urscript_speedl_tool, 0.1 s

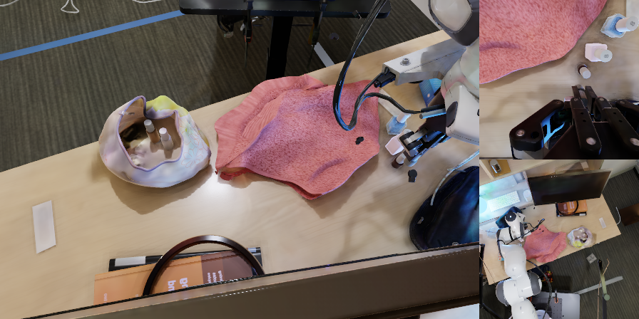R 328 512 279, 3 100 1, 92 -3 39, 14. Camera 607, 1 89 45, 100 -1 0

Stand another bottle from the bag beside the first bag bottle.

speedl(in_tool([-0.006, 0.000, 0.071, 0.00, 0.00, 0.00]), a=5)
rq_move(255)
